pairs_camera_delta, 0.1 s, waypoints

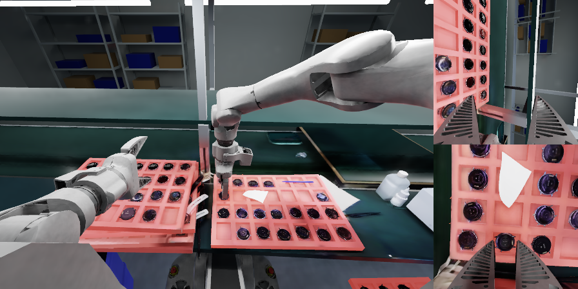R 31 191 721, 0 83 55, 5 55 -83, 43. L -217 44 528, 2 -21 98, -1 -98 -21, 119. Base. Camera 602, 0 -84 -55

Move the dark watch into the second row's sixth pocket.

R: position x=-2 y=-1 z=+2 rotation rx=-0.2 ry=+0.1 rz=+0.1 grip=+1 | L: position x=+0 y=+0 z=+0 | base forward=-1 left=+0 turn_left=+0.0
